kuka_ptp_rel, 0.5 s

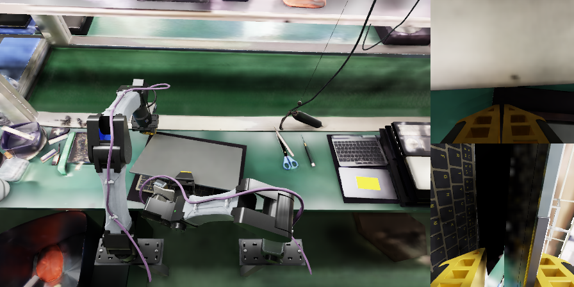R joints 77 100 53 -25 62 -21, 215 52 99, 89 -6 -44, 44 -2 90, 31. L joints 0 132 105 -60 4 0, 453 217 23, 5 -7 -100, 0 -100 7, 0. Camera -129 -26 913, 51 -2 -86, 0 -100 2

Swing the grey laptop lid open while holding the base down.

R: PTP_REL {A1 0.34, A2 -0.53, A3 0.11, A4 -1.70, A5 0.02, A6 0.92}
R: GRIP(0.0)
L: PTP_REL {A1 -0.14, A2 0.05, A3 -2.27, A4 2.77, A5 -0.32, A6 -0.35}
